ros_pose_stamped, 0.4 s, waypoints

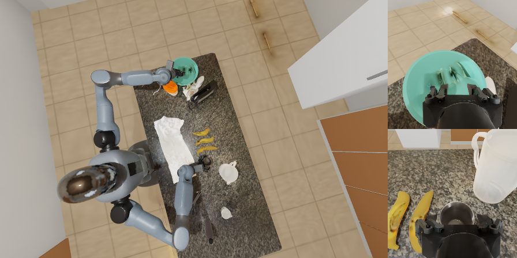R 556 -129 78, 60 -1 -80, -2 -100 0, 89. L 562 628 171, 49 39 -78, 74 -66 14, 44. Camera 476 8 1329, 3 12 -99, 96 -29 0
right_pose: {position: {x: 0.5558, y: -0.1293, z: 0.0779}, orientation: {x: 0.949, y: -0.010, z: 0.315, w: 0.002}}
right_gripper: {position: 0.0893}
left_pose: {position: {x: 0.5619, y: 0.6281, z: 0.1713}, orientation: {x: -0.852, y: -0.407, z: -0.322, w: 0.073}}
left_gripper: {position: 0.0443}

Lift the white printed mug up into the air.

right_pose: {position: {x: 0.5405, y: -0.1298, z: 0.1218}, orientation: {x: 0.949, y: -0.010, z: 0.315, w: 0.002}}
right_gripper: {position: 0.0904}
left_pose: {position: {x: 0.5619, y: 0.6280, z: 0.1712}, orientation: {x: -0.852, y: -0.406, z: -0.322, w: 0.073}}
left_gripper: {position: 0.0452}
